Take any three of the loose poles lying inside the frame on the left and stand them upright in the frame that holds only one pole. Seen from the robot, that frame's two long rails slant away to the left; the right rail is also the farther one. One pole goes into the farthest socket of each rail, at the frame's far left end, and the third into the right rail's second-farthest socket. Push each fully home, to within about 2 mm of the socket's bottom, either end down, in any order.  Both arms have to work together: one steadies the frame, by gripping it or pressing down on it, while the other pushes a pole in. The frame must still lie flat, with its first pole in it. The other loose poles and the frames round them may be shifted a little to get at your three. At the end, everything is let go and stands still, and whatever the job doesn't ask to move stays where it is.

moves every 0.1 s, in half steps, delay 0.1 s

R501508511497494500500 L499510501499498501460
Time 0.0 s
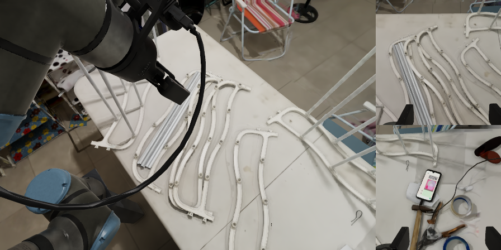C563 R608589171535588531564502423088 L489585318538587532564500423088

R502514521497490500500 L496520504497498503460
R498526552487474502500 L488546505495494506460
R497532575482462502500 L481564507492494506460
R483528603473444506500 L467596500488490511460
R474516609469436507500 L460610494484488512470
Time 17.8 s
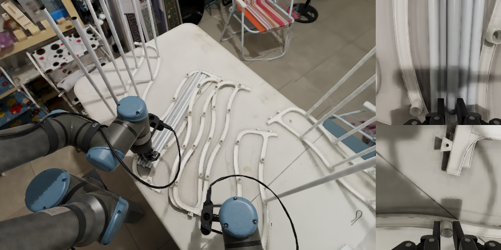C563 R534689252514599498514500599018 L454689308494599489589500455018

hold
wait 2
L501498501500500500482
L501498501500500500482
L500500500500500500482
L499500499500500500489
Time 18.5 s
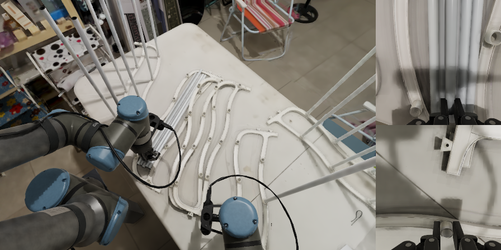C563 R534689252514599498514500599018 L454689309495599490589500455011

L503488500499500499489
L506478500499500499489
L532452494500494494490
L556438486502488489490
L598426470500480479490
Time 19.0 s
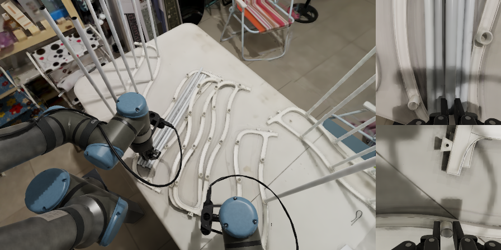C563 R534689252514599498514500599018 L458684308497599489590498457011

L620430457499474475490
L635432446494470471490
L634434444493468469490
L634432444490468469490
L633428442487468470490
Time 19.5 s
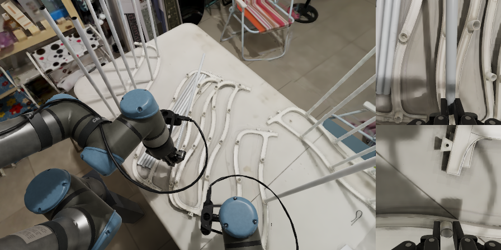C563 R534689252514599498514500599018 L485668297520597488595477478011

L630420445484468470490
L626416447481468470490
L624406455481468470490
L620400463480468468490
L613388476480468468490
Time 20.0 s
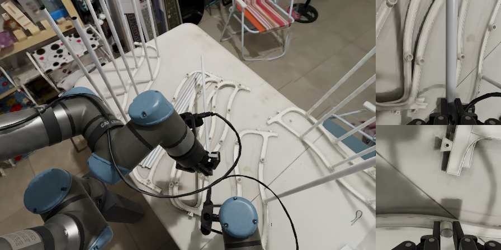C563 R534689252514599498514500599018 L514649286546587484589454506011

L608384485480468468490
L602376498481470470490
L598372505481470470490
L591366515480472468490
L586364521481470467490
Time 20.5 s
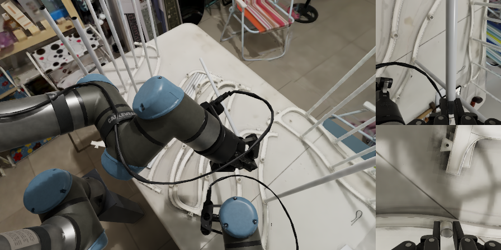C563 R534689252514599498514500599018 L538621284570570487570437535011

L577362529480470466490
L572360533480470466490
L564360539478470464490
L562358545478470464490
L554356551475468462490
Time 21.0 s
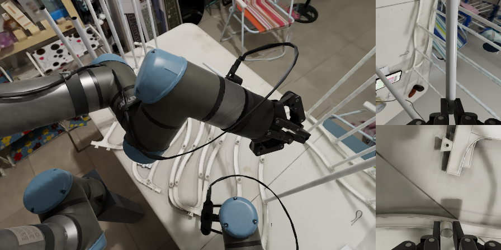C563 R534689252514599498514500599018 L555590291588547496540430559011

L551356554472466459490
L544364556464462454490
L541372556457462453490
L534398549449464452490
L529420542448466453490
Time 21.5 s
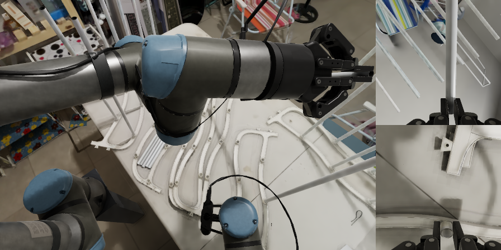C563 R534689252514599498514500599018 L565558303598515515496443582011

L522456533445470453490
L516474530445472453490
L508510521448478459490
L504532514454482464490
L500544506471490479490
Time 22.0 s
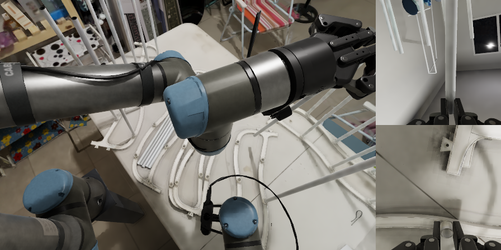C563 R534689252514599498514500599018 L569551310593491535464488592011

L500542503485494489490
L499524501
L500512500
hold
hold
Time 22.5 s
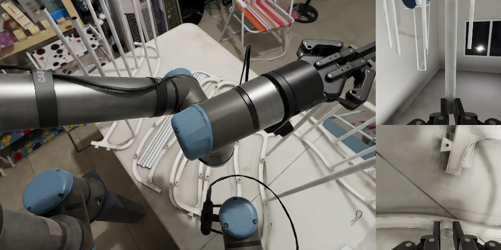C563 R534689252514599498514500599018 L569557310591488540460500592011

L493506493
L484510485
L482510481
L485506484
L491508492
L494510497
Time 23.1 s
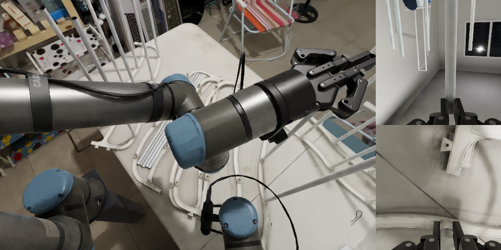C563 R534689252514599498514500599018 L566559307591489540460500592011

L497512500
L501514501
L501516501
L501516501
L500512500
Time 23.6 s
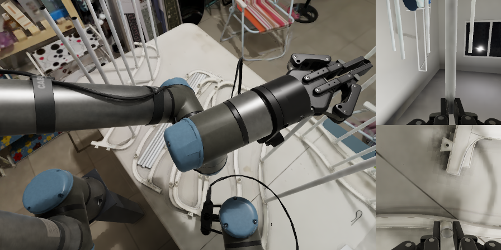C563 R534689252514599498514500599018 L566562307591488540460500592011

L500506500
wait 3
L500506500
L500512500
L500516500
L500516500
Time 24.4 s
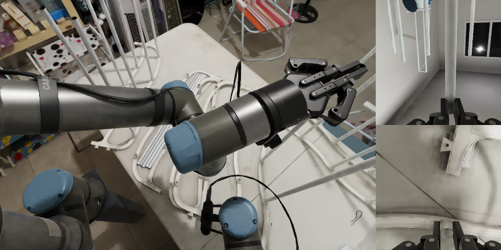C563 R534689252514599498514500599018 L566564307591488540460500592011

L500510500
L501508501
L503508503
L503508503
L501508501
L501508501
L501508501
L503508503
L503508503
L503508503
L503508503
L503508503
L503508503
L501504501499500501514
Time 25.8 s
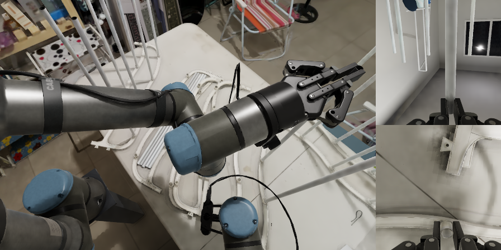C563 R534689252514599498514500599018 L566565307591487540460500592011

L501502501500500500505
L490498496503500503505
L477490493504500504500
L461502489515500522500
L456516490524502536500
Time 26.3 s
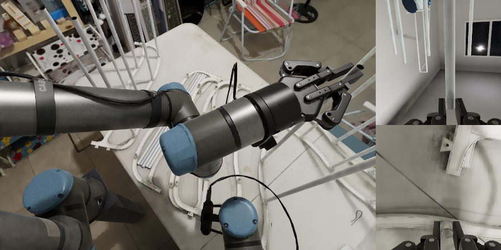C563 R534689252514599498514500599018 L563565306591489540460497592016

L454546491538506550500
L457564494543510557500
L457586497546516563500
L453594495546520563500
L447606493544526561500
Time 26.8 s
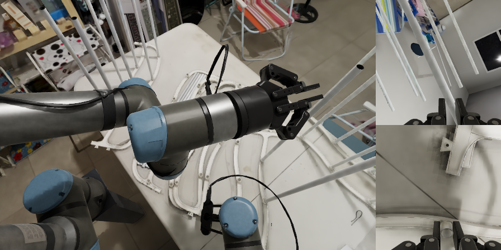C563 R534689252514599498514500599018 L553578304593517534477455586016

L443610489543530560500
L431618484538536559500
L423622481536538559500
L410628483533542556500
L406628485530542554500
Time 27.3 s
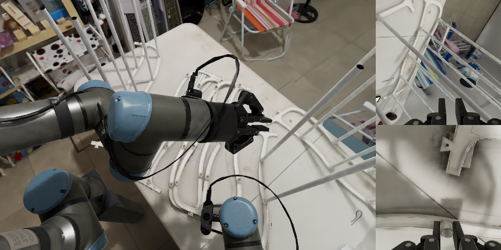C563 R534689252514599498514500599018 L538605301583552521526431567016

L398626494525542550500
L395622497524540548500
L388618507522538547500
L386616510521538546500
L380612516519538544500
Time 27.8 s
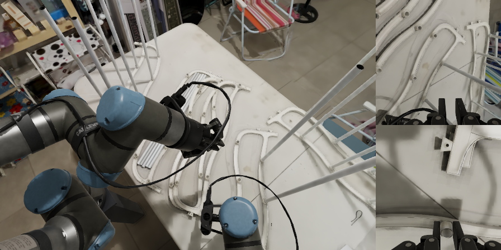C563 R534689252514599498514500599018 L515634301562578510570440537016

L378608516518540546500
L372600514515542546500
L367596510512546546500
L364590501506550544500
L362588494502552545500
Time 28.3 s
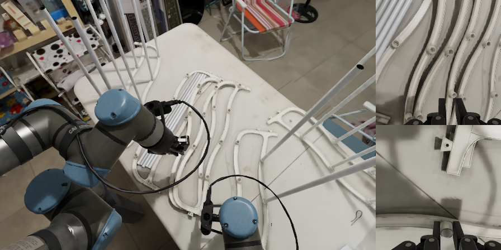C563 R534689252514599498514500599018 L486657303532595504595468502016

L362584486495554541500
L360582482491556540500
L380576478486550533500
L398570475487542529500
L440554480491526516500
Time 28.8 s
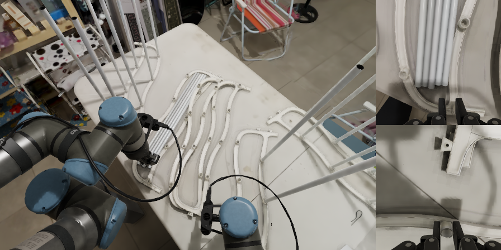C563 R534689252514599498514500599018 L456676300501600492593496463016

L465542488495514509500
L491520498
L496508499
hold
hold
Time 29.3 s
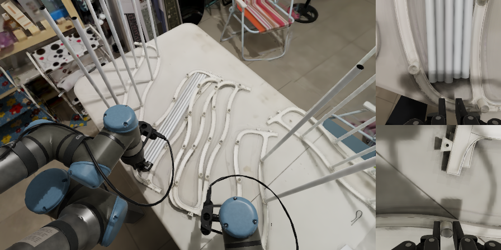C563 R534689252514599498514500599018 L450683298494599489589500454016

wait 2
L501508501
L501518501
L500532500
L500538497
L501532501499498499500
L505524507
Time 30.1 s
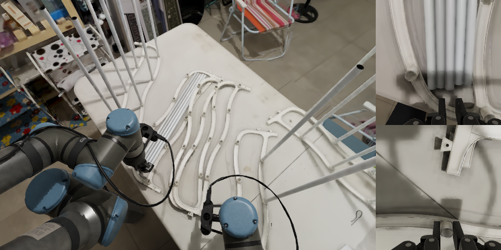C563 R534689252514599498514500599018 L450688298494599489589500455016

L508512512
L509508514
L509504514
L509506514
L505506510
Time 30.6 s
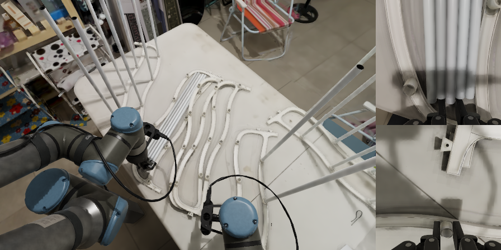C563 R534689252514599498514500599018 L451691301495599489589500455016

L505506507
L502504504
L501502501
hold
hold
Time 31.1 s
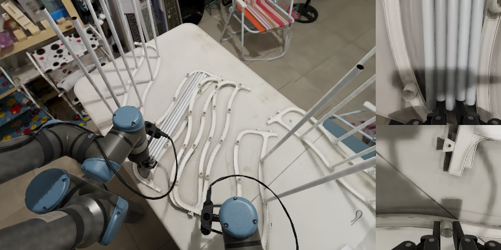C563 R534689252514599498514500599018 L452692302495599489589500455016

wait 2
L501500499500500500484
L500500500500500500484
L500500500500500500485
L500500500500500500489
L504490501500500500489
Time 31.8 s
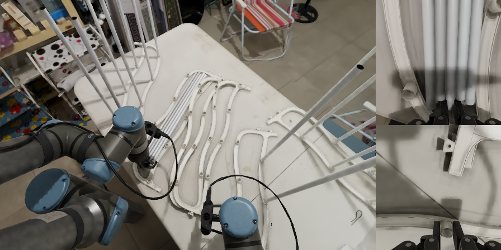C563 R534689252514599498514500599018 L452692302495599489589499455011

L506480503500500500489
L528452499500494494490
L549434490501488490490
L590420478498478482490
L613422467496472478490
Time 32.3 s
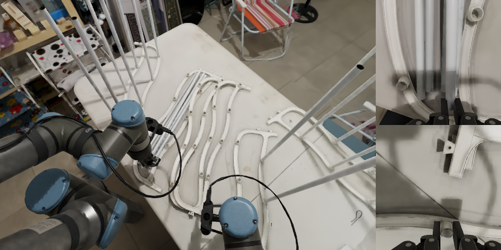C563 R534689252514599498514500599018 L458683301500599489592496460011

L632424458492466474490
L634426456492464474490
L635428455487462472490
L634426456487462472490
L632420458486464471490
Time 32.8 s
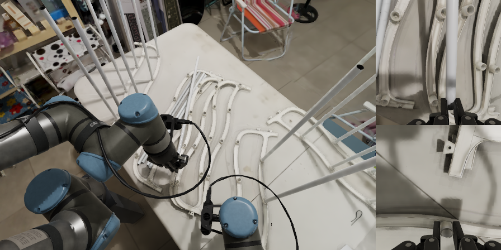C563 R534689252514599498514500599018 L488666292524596485596474487011

L628416462484464472490
L626408471483464471490
L622402475483464468490
L616390488484466467490
L609384493484466467490
